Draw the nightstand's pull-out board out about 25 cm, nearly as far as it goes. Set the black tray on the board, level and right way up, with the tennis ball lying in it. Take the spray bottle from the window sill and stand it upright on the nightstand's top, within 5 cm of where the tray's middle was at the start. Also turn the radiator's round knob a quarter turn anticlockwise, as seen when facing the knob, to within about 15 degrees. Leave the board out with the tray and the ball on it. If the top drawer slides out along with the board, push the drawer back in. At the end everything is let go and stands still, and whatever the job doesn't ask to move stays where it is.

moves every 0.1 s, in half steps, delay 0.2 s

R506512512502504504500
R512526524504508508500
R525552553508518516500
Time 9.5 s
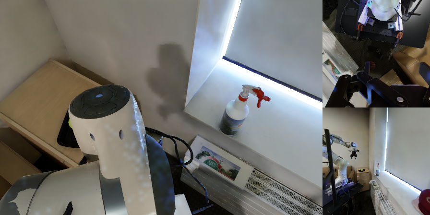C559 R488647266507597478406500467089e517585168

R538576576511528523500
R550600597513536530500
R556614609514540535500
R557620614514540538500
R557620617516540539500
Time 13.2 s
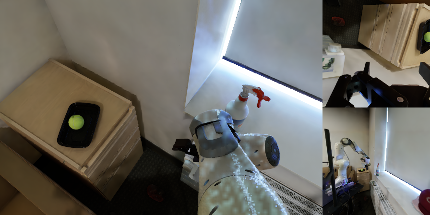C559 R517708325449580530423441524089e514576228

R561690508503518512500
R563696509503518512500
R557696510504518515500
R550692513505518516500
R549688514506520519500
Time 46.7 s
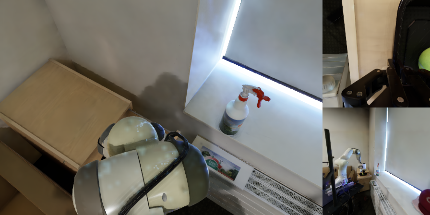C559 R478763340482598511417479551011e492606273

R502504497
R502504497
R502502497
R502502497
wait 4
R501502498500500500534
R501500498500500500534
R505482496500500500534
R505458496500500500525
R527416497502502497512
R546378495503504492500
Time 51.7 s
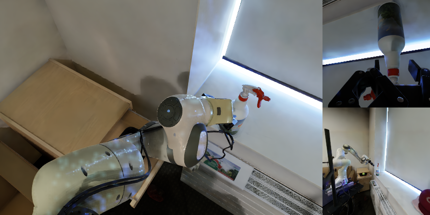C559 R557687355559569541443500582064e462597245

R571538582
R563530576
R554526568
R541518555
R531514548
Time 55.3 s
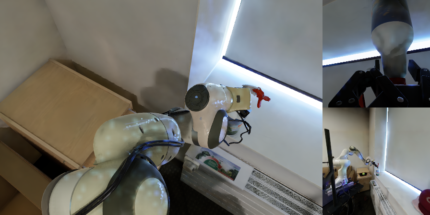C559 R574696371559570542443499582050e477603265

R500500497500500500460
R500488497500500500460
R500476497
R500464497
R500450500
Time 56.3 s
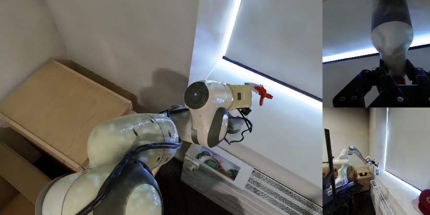C559 R574691370560569541443500582042e475601263

R498484503
R498482503
R498482503
R496484505
R496488505
R499492504
R499496504
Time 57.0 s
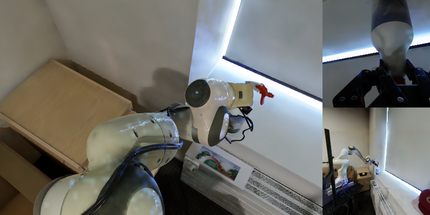C559 R574689370559569542443499582042e475600262

hold
R502502504
R503502502
R503502502
R503502502
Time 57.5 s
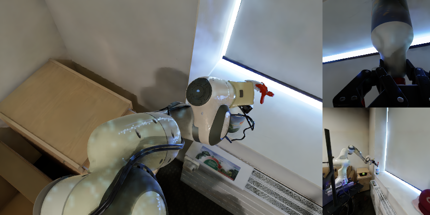C559 R573688370558570542442499582042e476599261

R503502502
R503502502
R503502502
R503502502
R503502502
R503502502
R503502502
R503502502
R503502502
R503500502
R485500496498496499490
R466498489498492499490
R421496472498486499490
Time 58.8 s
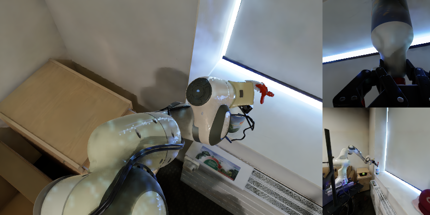C559 R573689370558570542442499582042e475599260

R382492455500478500490
R343488433500470500490
R320490417500464503490
R311496409501460506490
R309502408498456509490
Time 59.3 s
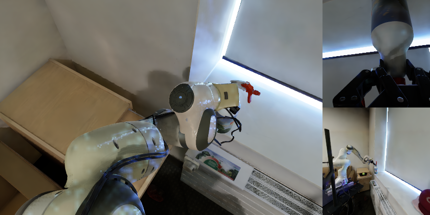C559 R558687368557568547435502576042e469597253

R312508421496454509490
R314512435496452509490
R315514455496450509490
R315516470497448508490
R316518486495448506490
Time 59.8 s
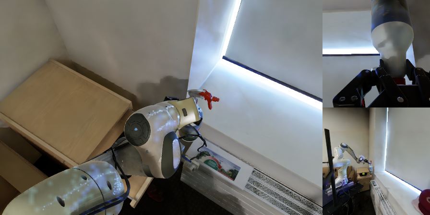C559 R523685358544567560418501558042e460591230

R319518495495448506490
R318518507495450506490
R314518519495450506490
R312514532497452508490
R312508542498454506490
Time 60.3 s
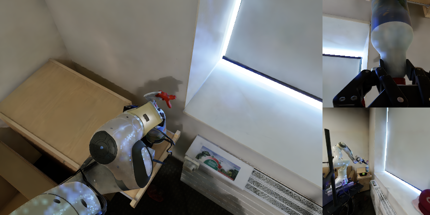C559 R489688358525568569405502532042e460589222

R317504551500456507490
R321500557500458507490
R320498558501458506490
R320494558501460506490
R320492558500462503490
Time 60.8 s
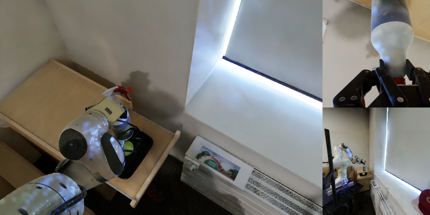C559 R454693365506570571400501507042e459591229

R320494558500464503490
R331502557500468500490
R341510556501470498490
R375532547502478497490
R403550537502482497490
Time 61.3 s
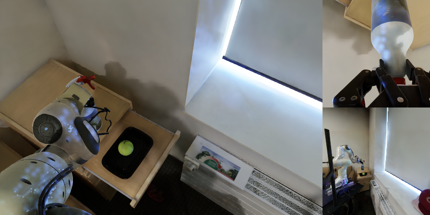C559 R421694374488570570401498485042e459595239

R443560523502488497490
R469564512502492497490
R484544505504494498490
R488526499504496501490
R488512496503496502490
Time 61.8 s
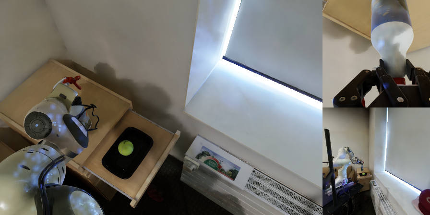C559 R409705378484571569403500478042e455604247

R488506493504498505490
R489504492504498505490
R490506490504498505490
R492506491
R493504490
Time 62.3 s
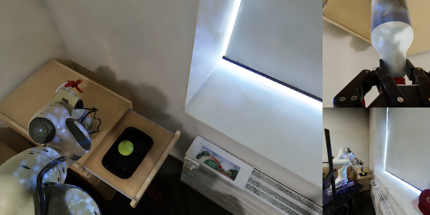C559 R409709378484570569403501477042e453607248

R493504490
R493504490
R493504490
R494504488
R494504488
R497504490
R499504492
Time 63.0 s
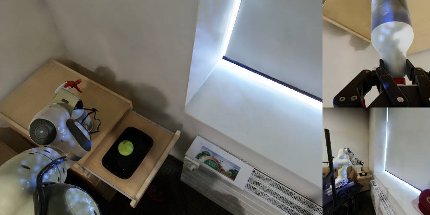C559 R408709378483569570403501476042e453607249

R500504493
R502504494
R501504496
R501504496
R501504496
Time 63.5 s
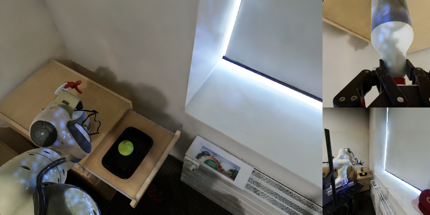C559 R408709377482569570403499476042e453608249

R501504496
R501504496
R501504496
R501504496
R502504497
R502504497498500499532
R504504495498500499532
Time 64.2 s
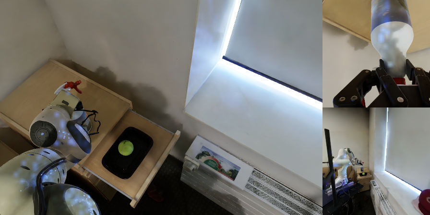C559 R408709377482569570403499476042e453608249

R504504495498500499532
R502502497498500499526
R506488492500502500513
R509478484
R516466455
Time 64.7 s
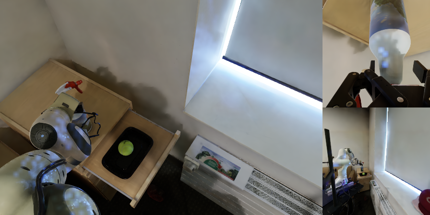C559 R407712375482570569403499475073e452607248

R524454428
R526442412
R527434403
R527438413
R526442425
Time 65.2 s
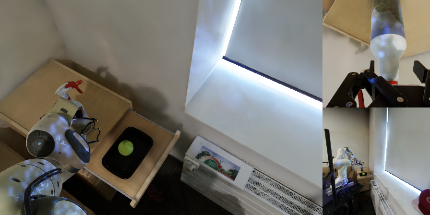C559 R409709367483570569403500476073e452603242

R523452445
R520458463
R514466481
R509470492
R506472499
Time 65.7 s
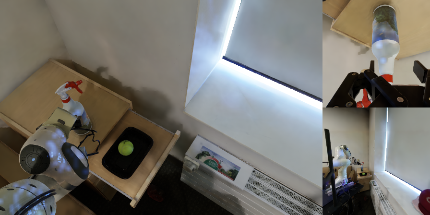C559 R412703355484571568403500476073e455596231

R502472504
R502472504
R499472504
R500476503
R500484500
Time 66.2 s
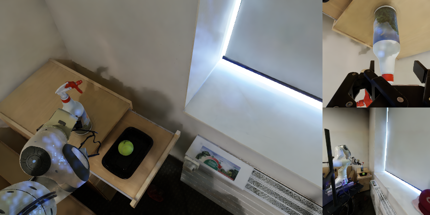C559 R413702355483571569403500476073e455595230

R500492497
hold
hold
hold
hold
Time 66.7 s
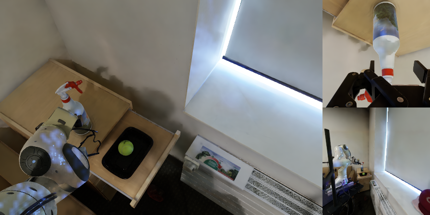C559 R413699355483570570403499476073e456594229

hold
hold
hold
hold
hold
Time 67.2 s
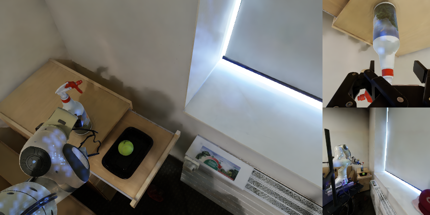C559 R413699355483570570403499476073e456594229

hold
hold
hold
hold
hold
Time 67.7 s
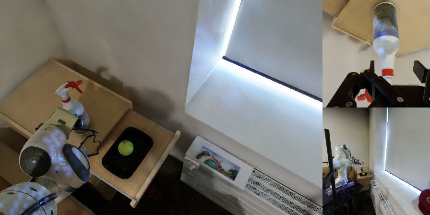C559 R413699355483570570403499476073e456594229

hold
hold
hold
hold
hold
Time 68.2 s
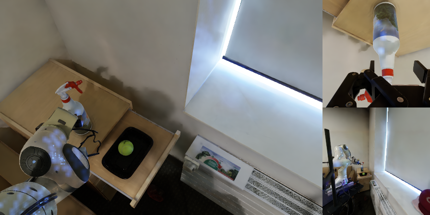C559 R413699355483570570403499476073e456594229

done
